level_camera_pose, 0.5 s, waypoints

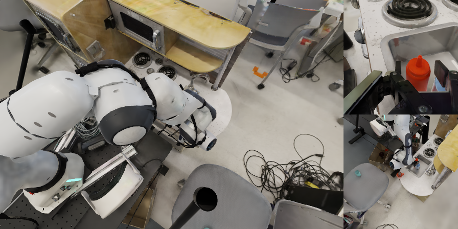R -14 872 376, -55 49 68, 78 0 63, 52. Camera 888, 0 92 38, 100 0 0
R497718344445549568578500563052

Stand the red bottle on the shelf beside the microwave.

R497717344445548568578500563052
